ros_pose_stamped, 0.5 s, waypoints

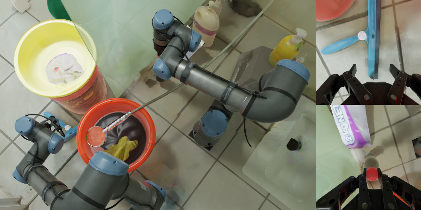R 378 -380 265, 0 0 -100, -92 39 0, 31. L 582 240 69, 0 0 -100, -97 25 0, 88. Camera 9 110 1427, 19 -24 -95, -78 -63 0
right_pose: {position: {x: 0.3784, y: -0.3796, z: 0.2652}, orientation: {x: 0.551, y: -0.835, z: -0.001, w: 0.001}}
right_gripper: {position: 0.0312}
left_pose: {position: {x: 0.5822, y: 0.2402, z: 0.0686}, orientation: {x: 0.612, y: -0.791, z: 0.001, w: 0.002}}
left_gripper: {position: 0.0876}

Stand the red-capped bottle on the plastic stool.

right_pose: {position: {x: 0.3418, y: -0.3072, z: 0.4239}, orientation: {x: 0.473, y: -0.881, z: -0.001, w: 0.003}}
right_gripper: {position: 0.0000}
left_pose: {position: {x: 0.5822, y: 0.2402, z: 0.0684}, orientation: {x: 0.612, y: -0.791, z: 0.001, w: 0.003}}
